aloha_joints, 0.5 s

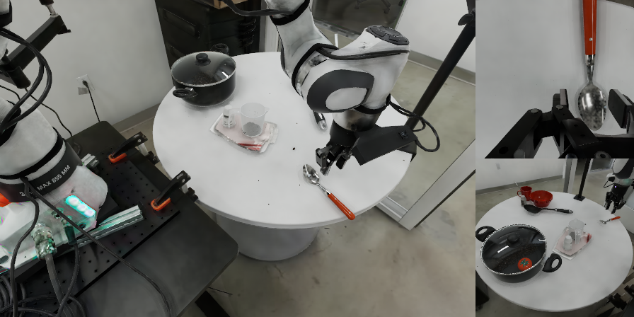R joints -34 43 0 -109 0 152 -103, 504 -340 78, -2 1 -100, -93 36 3, 46. Camera 49 -466 604, 45 48 -76, 69 -72 -4
[-0.592, 0.755, -0.003, -1.904, -0.005, 2.649, -1.793, 0.53]

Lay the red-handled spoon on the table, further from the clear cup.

[-0.682, 0.786, 0.006, -1.906, -0.004, 2.705, -1.996, 0.53]
